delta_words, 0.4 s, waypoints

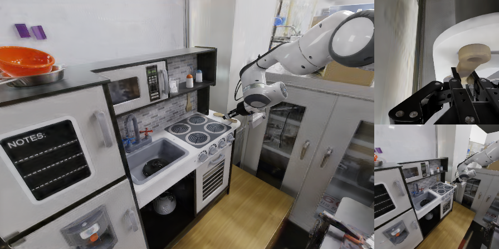R 203 458 908, -53 62 58, -73 1 -69, 18. Camera 732, -2 48 88, 100 4 0

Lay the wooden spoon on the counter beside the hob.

R right 0 tipaway 0 open 24
